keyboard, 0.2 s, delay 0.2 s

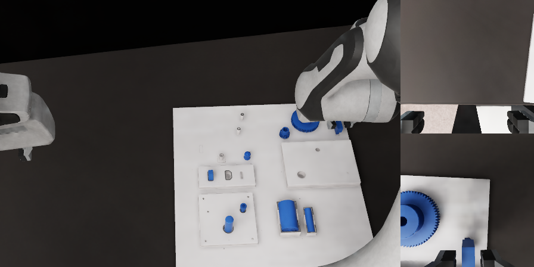R 301 924 649, 0 100 -1, 99 0 10, 23. L -304 655 399, 0 100 -2, 99 0 16, 78. Camera 963, 0 83 56, 100 0 0

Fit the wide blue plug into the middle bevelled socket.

R> f1 w1
